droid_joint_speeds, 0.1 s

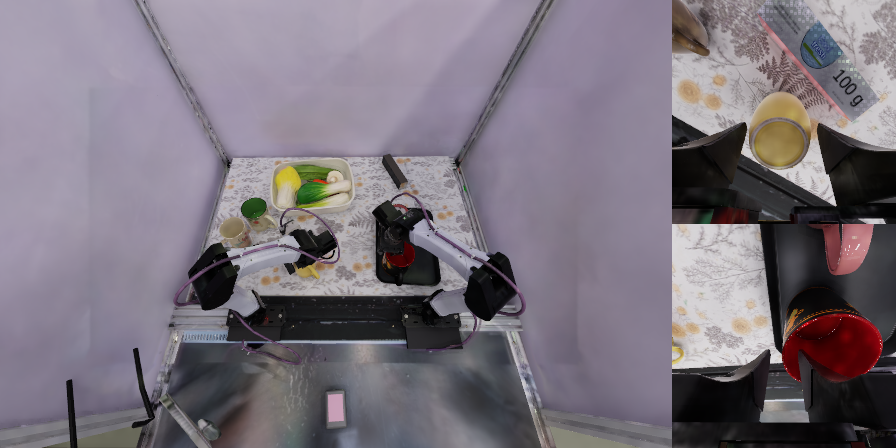R joints 36 79 59 -57 9 43, 206 -156 118, 29 1 -96, -12 -99 -5, 37. L joints -55 85 54 -59 -35 -89, 193 149 83, 48 32 -82, 56 -83 0, 86. Camera -181 11 972, 51 1 -86, 1 -100 -1

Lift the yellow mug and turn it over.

[-0.17, -0.02, 0.50, -0.35, -0.23, -0.09, 0.58, 0.00, 0.00, 0.00, 0.00, 0.00, 0.00, 0.00]
